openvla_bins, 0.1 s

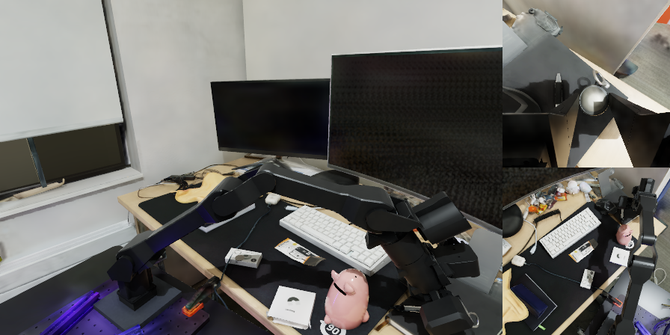R 352 256 541, 62 77 14, -23 35 -91, 35. Camera 508, -5 -94 -33

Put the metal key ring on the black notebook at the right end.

129 138 131 128 128 131 89
